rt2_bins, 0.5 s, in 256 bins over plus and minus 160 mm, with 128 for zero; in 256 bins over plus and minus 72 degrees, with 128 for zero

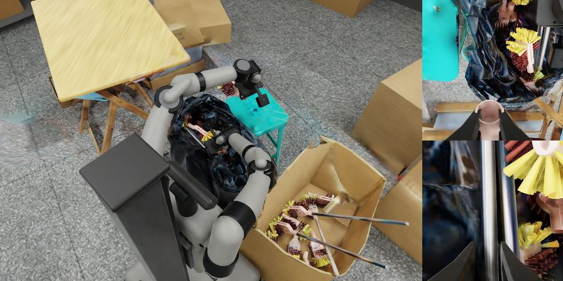R 346 293 515, -9 51 -85, 98 -12 -18, 20. L 498 242 790, -1 26 -97, -99 16 5, 13. Camera -227 -322 1695, 42 43 -80, 72 -69 0

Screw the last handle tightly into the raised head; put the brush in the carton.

0 128 128 127 128 128 128 199 128 128 128 128 128 128 255
